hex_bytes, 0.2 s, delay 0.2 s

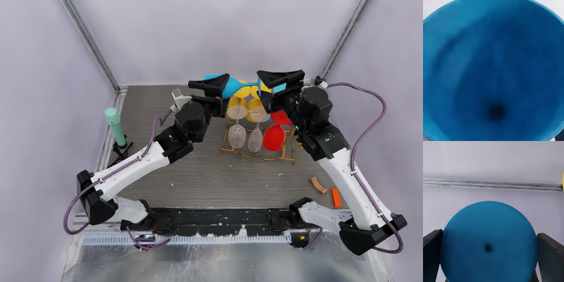R 140 510 484, -33 6 94, 13 99 -2, 75. L 26 527 484, 30 -1 95, -9 -100 2, 87. Camera 973, -3 87 49, 100 3 0

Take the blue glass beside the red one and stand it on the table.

8008008008008008004BA8017F78008168027F94B4
